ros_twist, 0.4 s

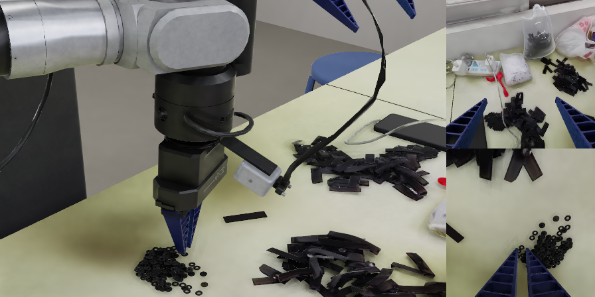R 294 -11 17, 0 0 -100, 34 -94 0, 14. L 346 323 238, 80 -21 -56, -26 -97 -1, 103. Camera 829 -537 525, -60 66 -45, 74 67 0

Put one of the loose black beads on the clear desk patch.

right_twist: {linear: {x: -0.001, y: -0.001, z: -0.010}, angular: {x: 0.00, y: 0.00, z: -0.01}}
right_gripper: {position: 0.004}
left_twist: {linear: {x: 0.000, y: 0.000, z: 0.000}, angular: {x: 0.00, y: 0.00, z: 0.00}}
left_gripper: {position: 0.103}
